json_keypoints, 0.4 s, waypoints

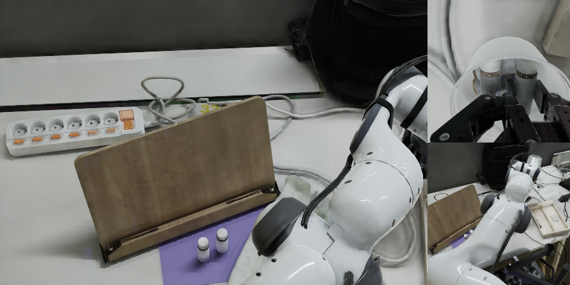R 562 -512 44, -3 19 -98, -100 -2 3, 28. Camera -204 -44 1365, 55 -3 -83, -6 -100 0
{"arm": {"points": [566.2, -534.7, 161.9, 586.1, -511.2, 43.5, 538.5, -512.3, 44.9]}}

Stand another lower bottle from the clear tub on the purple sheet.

{"arm": {"points": [565.5, -535.1, 162.4, 571.7, -511.8, 44.4, 551.3, -512.2, 45.0]}}
